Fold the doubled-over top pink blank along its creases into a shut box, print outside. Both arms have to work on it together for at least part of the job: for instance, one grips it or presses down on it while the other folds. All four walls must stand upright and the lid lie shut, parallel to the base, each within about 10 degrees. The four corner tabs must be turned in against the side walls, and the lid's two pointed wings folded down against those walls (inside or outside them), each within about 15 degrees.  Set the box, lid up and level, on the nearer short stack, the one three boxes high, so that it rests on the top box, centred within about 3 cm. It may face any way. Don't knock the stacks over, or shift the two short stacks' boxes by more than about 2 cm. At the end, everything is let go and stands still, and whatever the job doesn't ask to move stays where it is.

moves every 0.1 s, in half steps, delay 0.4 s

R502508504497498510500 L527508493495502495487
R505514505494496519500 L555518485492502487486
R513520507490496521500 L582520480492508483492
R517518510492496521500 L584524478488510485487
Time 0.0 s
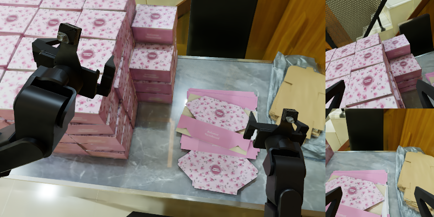C562 R565651323511536593599501488099e561664207 L454590333512531594592531478097e383606282

R522512514494496521500 L574522481490506485487e544336597
R524518511492496521500 L568514482493504495493e581230621
R525516511492498519500 L567518484493508495486e592308592
R521508508495500511500 L547524488492506499486e573384556
R517498506 L531514492499508506493
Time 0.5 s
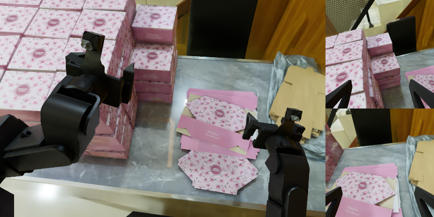C562 R564656324498543590598520492099e561664208 L471595329523537590595514471072e394602292

R512494503 L500510502
R512494503 L490510503
R512494503 L492510501
R512494503 L494510503
R510494503 L494510503
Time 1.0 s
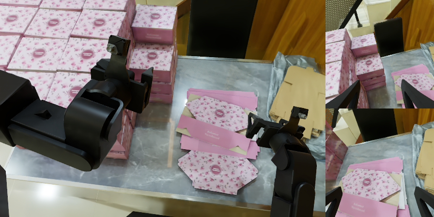C562 R565659325493547588596528493099e563663210 L480595327528538588593510466057e405576306

R506496501 L494508501
L496504500
hold
hold
hold
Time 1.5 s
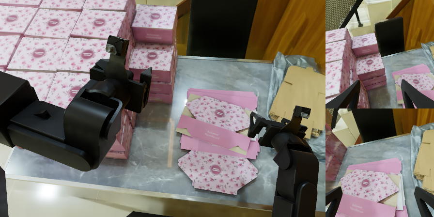C562 R567658326494546589596528492099e563663210 L479596327528538588594510466057e404576305

L500504502e502502502
L504508503502500504500e502514500
L509518507503502508500e500532498
L514528514503502508500e499552494
L514534516503502510500e497566490
L518542518505504511500e496578484
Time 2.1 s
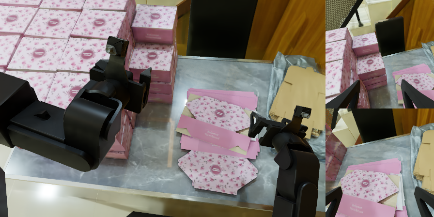C562 R567658326494546589596528492099e563663210 L479597327527539588594511466057e404579305

L520554518505506511500e493588477
L520564518504508514500e492596469
L518576514500508514500e489600459
L516584512498510514500e488600449
L517594506496512515500e487600441
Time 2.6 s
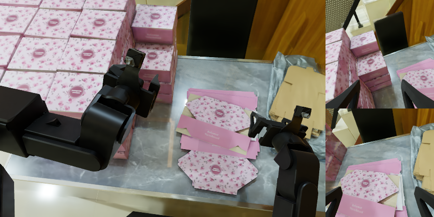C562 R567658326494546589596528492099e563663210 L483607330528536589590524462057e402595301

L512602499493514513500e488596431
L511608491489516511500e485590423
L506614483487516510500e484582419
L501614476487516508500e486572417
L498614468483516508500e486562415
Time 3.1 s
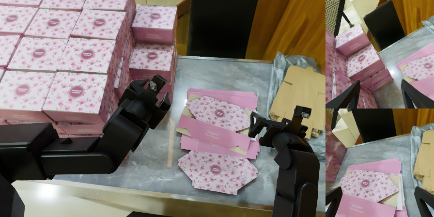C562 R567658326494546589596528492099e563663210 L489631330536542584577538448057e398620286

L494606463482514504500e488554419
L494592463484514502500e489542425
L495580460486512500500e492534434
L494564466488508499500e493526444
L495548474490506499500e497518460
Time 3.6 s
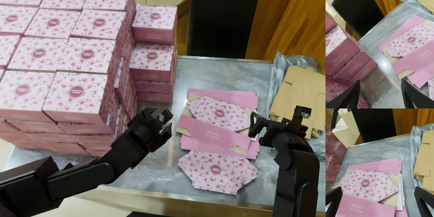C562 R567658326494546589596528492099e563663210 L489656322545553572564537433057e394635268

L499524488494502497500e501512476
L502506500e503506492
L505498505
L507496505
L507496505
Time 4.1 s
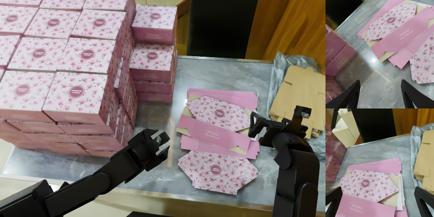C562 R567658326494546589596528492099e563663210 L488672313551560562557531424057e391641256

L507496505
L507496505
L504496503
L502496504
L502498502
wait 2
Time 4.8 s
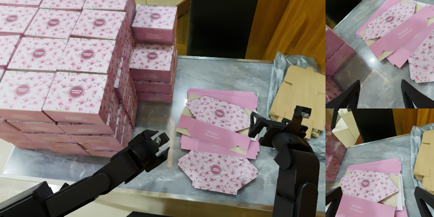C562 R567658326494546589596528492099e563663210 L488672313551560562557530424057e392642255

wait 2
R503512506495496513500 L507512511498496498460
R505526509489492527500 L517526520493490495460
R516534514485494530500 L523534523491486493460
R516532518487494530500 L523534523493486493478
R512534517487494530500 L519536522491486493500
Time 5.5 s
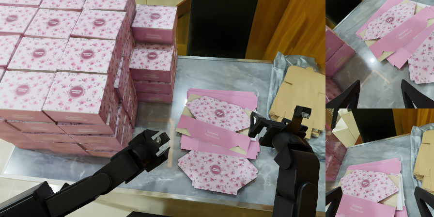C562 R566659325489546588594532494099e564663211 L489672313551560562558529424044e394643255

R514538514487494530500 L517538522491486495500
R514536514487494530500 L519536524493486495500
R514536514485494530500 L519538524491488495500
R512534515486494532500 L519538524491488493500
R514536516486494532500 L517536524491486495500
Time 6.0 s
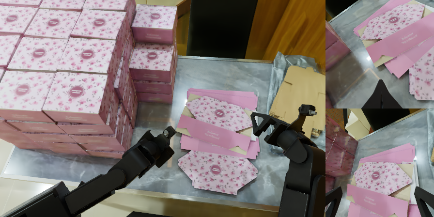C562 R567667328468550581582558496099e567662215 L495680319548561563568520430000e402649255

R514538514486494532500 L517536526491486495500
R514538514486494532500 L521532526493486493500
R512534513487494528500 L515528528493486495500
R510532513489496524500 L513524527496490497500
R507524511490496521500 L511518525498492496500
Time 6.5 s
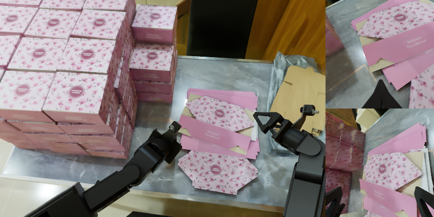C562 R569675331449547572562578493099e570661221 L500689324545563564577510436000e412653255

R505514507493498511500 L504510518498494498500
R505510507497500508500 L504506514498494500500
R503508508497498510500e521490510 L506504515500496498500
R503512508495498511500e526488513 L510504515500496496500
R505514505493494507500 L506506515498496498500
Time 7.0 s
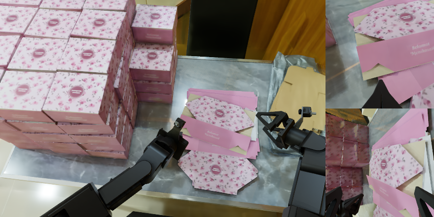C562 R570682332437541566546588489099e574659227 L504695328542564564582503443000e419656255

R497510508495496511500 L506506515498496498500
R495510511495496511500 L506502517500496498500
R495506507497496506500 L503498512
R497502504e511494505 L501496508
R497498504e510496499 L499494508
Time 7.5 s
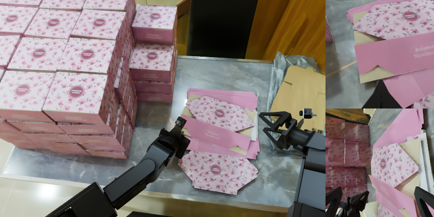C562 R572684333432537564537592486099e577657229 L505698329541565564584500446000e422657255

R496500502 L499494508
R494500501 L499494508
R494500503 L499494508
R494500503 L499496506
R496500502 L498498504
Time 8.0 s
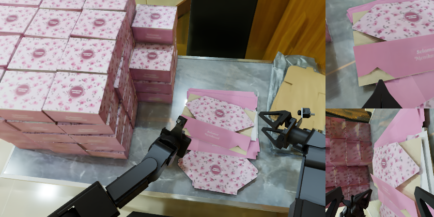C562 R572684333430536562535593486099e578657230 L506699330541565564584500446000e424657256

hold
hold
hold
hold
hold
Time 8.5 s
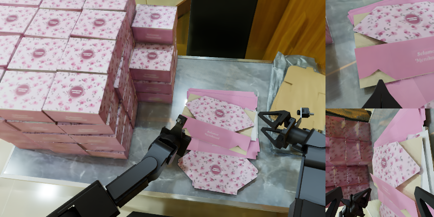C562 R571685334430536562535593486099e579656231 L506698331541564565585500447000e424657256

R495510505 L502506502
R491516507 L502512502
R491520507 L504516502
R491520507 L508514499
R489520505 L508510499
R487518506e507494507 L508508501
R485518506e507494507 L508510501
R488516501500496500500 L508510499
R504508502 L508506497
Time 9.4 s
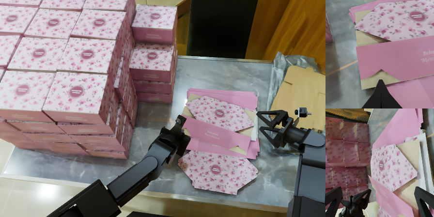C562 R571688336430536562535593486099e579656233 L505701332540564565585500448000e425657257

R508502501 L506502497
R508498499 L508500497
R508498499 L508500497
R506498499 L506500497
R506498499
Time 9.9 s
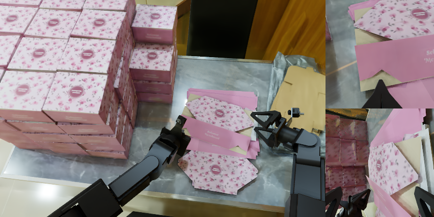C562 R568691337429536561535593486099e579655234 L505702333540564565585500448000e425657257

hold
hold
hold
hold
L500502500
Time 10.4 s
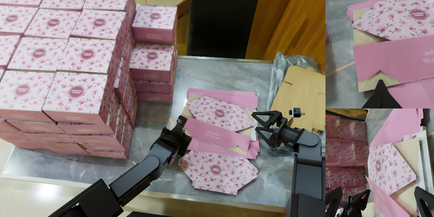C562 R569691337430536561536592486099e580655234 L506702332540564565585500448000e426657257

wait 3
L500514500
L500516500
L498518498
L498512498
L500510498
L500512498
L500510498
L498510498
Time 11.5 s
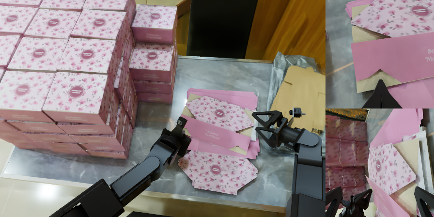C562 R569691337430536561536592486099e580655234 L506705333540564566585500448000e427657257

L498510496
L496512497
L496512497
L496512497
L496512497
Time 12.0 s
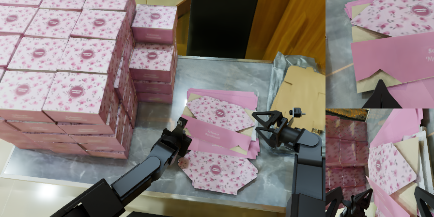C562 R569691337430536561536592486099e580655234 L507705333541563566585500447000e427657257

L496512497
L496512497
L495512495
L495510495
L495510495
L495510495
L495508495
L495508495
L495508495
L495508495
L495506495
R498504500 L495506495
R498508500 L495506495
R498510500 L495504495
R498514500 L495504495
R498512502 L496504497
R498512502 L496502498
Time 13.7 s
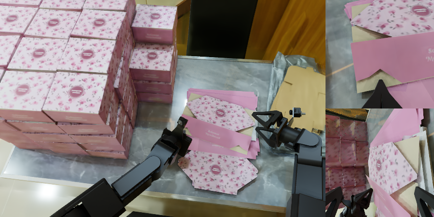C562 R569691337430536562536592487099e580655234 L507705333541563566585500447000e427657257

R496512502
R496512500
R496512500
R496512500
R494514503
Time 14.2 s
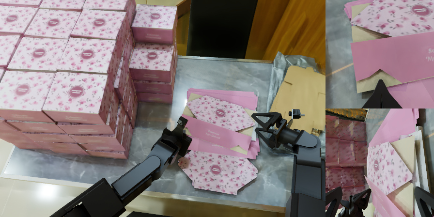C562 R569693336430535562535593487099e580655235 L507705333541563566585500447000e427657257

R494514503
R496510502
R496510500
R496508498
R496508498
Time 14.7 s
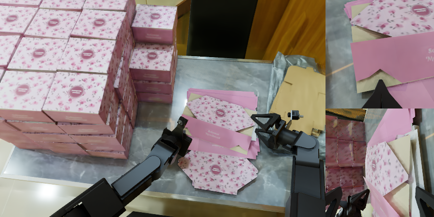C562 R569695337430535562535593488099e580654236 L507705333541564566585500447000e427657257

R496508498 L500502498
R496508498
R500500500500500500500
L500504498
hold
L500504498
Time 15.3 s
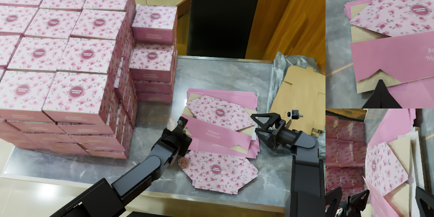C562 R569695337430535562535593488099e580654236 L507705333541564566585500447000e427657257

L500506498
L500506498
L498508498
L498508498
L498508498
L498508498
R500496502 L498508498
R500494502 L498508498
R500492502 L496508498
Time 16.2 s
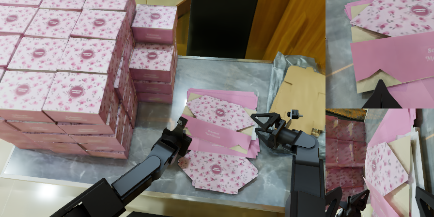C562 R569695337430535562535593488099e580654236 L507705333541563566585500447000e427657257

R500492502498500500500 L496508498
R489492507 L496506498
R475492511 L498506498
R465496514 L498506498
R456496515 L498504498
R461498511 L498504498
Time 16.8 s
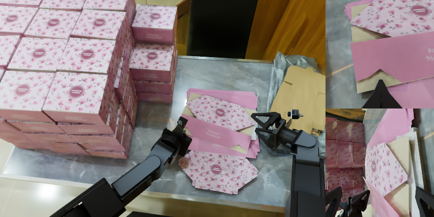C562 R569694338430536562535593485099e580654236 L507705333541563566585500447000e427657257

R459496511
R453498514
R450496516500494502500 L500502498
R451496514500494502500 L500500498
R449494514502494502500
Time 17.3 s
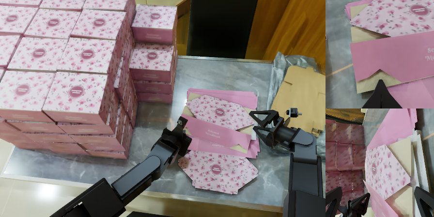C562 R568694339432537564536592484099e579655237 L507705333541563566585500448000e427657257

R445496515502492504500 L502496496
R442496517502492504500 L503494496
R441496515500492504500 L506494497
R445498509500492504500 L508494497
R450502504500492504500 L508492497
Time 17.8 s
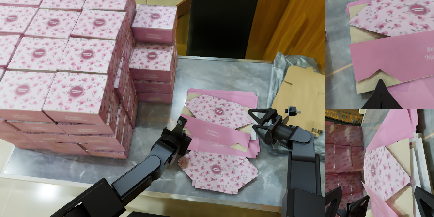C562 R567694341433539564537591484099e579654238 L506705334540563566586500448000e427657257

R452504502500494504500 L506492497
R452502504500494504500 L506492497
R454502501500494504500 L508490497
R454502501500492504500 L508490497
R456502503500492504500 L510490497
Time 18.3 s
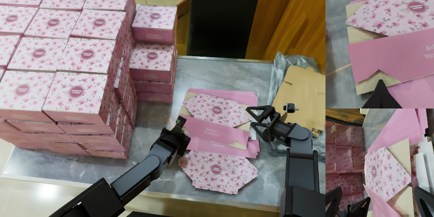C562 R565693343434539564538591484099e578654239 L505705334539564566586501449000e427657257

R456502503500494504500 L510488497
R456504501498494504500 L510488497
R456502501498494504500 L510488497
R458502501500492504500 L510488497
R458500501500492504500 L512488497
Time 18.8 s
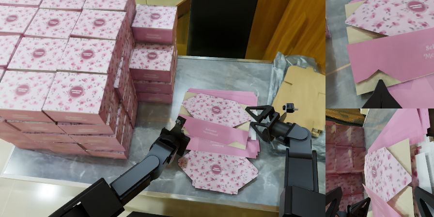C562 R565693343433538564538591485099e578654239 L505705334539564566586501449000e426657257

R460504501500494504500 L510490497
R470502502 L510492497
R482502500 L508492497
R490500501 L508494499
R492500501 L508494499
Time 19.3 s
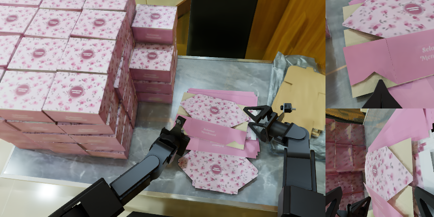C562 R562693343432538563537592485099e577655239 L505705334539565566586501449000e426657257

R494500501 L506494499
R494500501 L506496499
R494500501 L506498499
L504500500
L504500500
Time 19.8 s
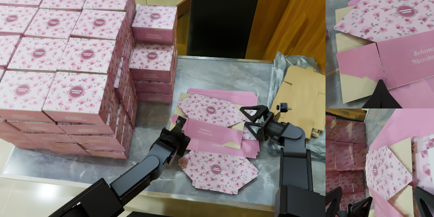C562 R560693343431537562536592485099e576655240 L505705333539565565585500448000e426657257

hold
L504502500
R521500487 L504502500
R541502475500500502500 L504502500
R544500481 L504502500
R558504477 L504504500
R569502474500506500500 L498506502
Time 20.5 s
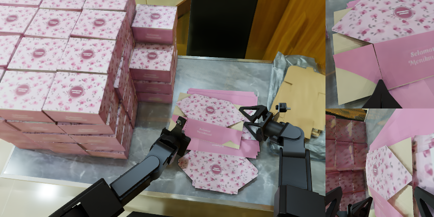C562 R559693343430537561537592486099e576655240 L506705333540564566585500448000e426657257

R577502473500508500500 L492508503
R566504480498508498500 L490508503
R543494485494498497500 L490510503
R529482487490488497500 L492510503
R529466492492484497500 L490512503
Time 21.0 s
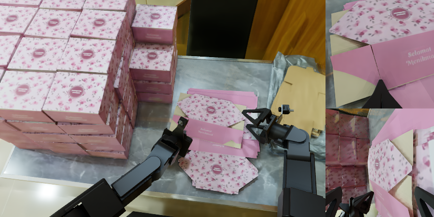C562 R564692339428535560535593488099e578655238 L507705333541563565585500447000e427657257

R530458498493482495500 L490512503
R533460510501492494500 L490512503
R534470512505502495500e532482502 L490512503
R532488502e528488495 L490512503
R534494498501502494500 L490512503
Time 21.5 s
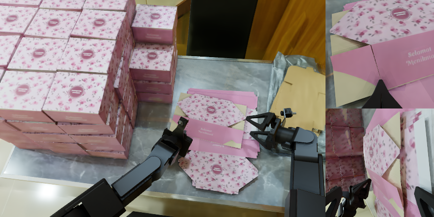C562 R564692333420540545536592483099e581653238 L508705333542563566585500447000e427657257

R534494500 L488512503
R532496498 L490510503
R526496499 L490510503
R514496500 L490510501
R506498501 L490508503
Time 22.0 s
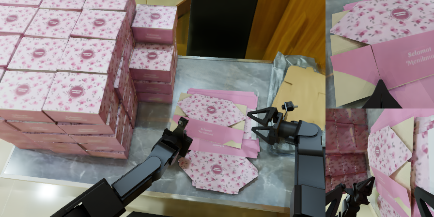C562 R565689335420540545538592486099e584651239 L508705333542563566585500447000e427657257

R504498502 L490508503
R504498500 L490508503
R504498500 L490508503
L490506503
L490506503
L490506503
L490504503
R473504511502502500500 L490504503
